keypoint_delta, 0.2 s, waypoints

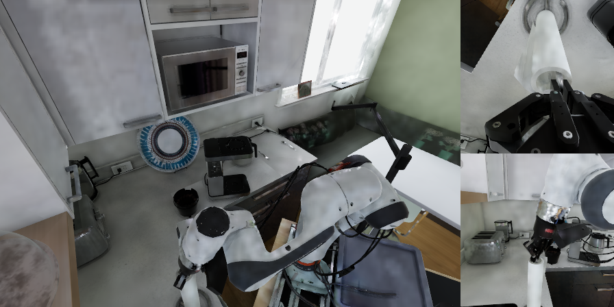R -148 710 320, -32 94 11, -32 0 -95, 9. Camera 1208, 0 60 80, 100 0 0

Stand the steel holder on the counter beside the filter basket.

R502472500496500491502500508
